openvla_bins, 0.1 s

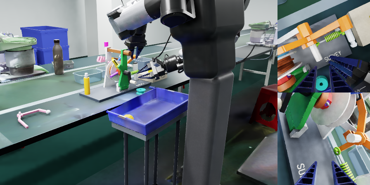R 1 -102 1502, -95 30 8, -24 -88 41, 28. L -27 -199 1469, -15 78 60, 91 -13 40, 24. Camera 473, 1 -94 -33

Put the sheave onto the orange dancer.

131 134 119 108 130 123 69 128 128 128 128 128 128 61
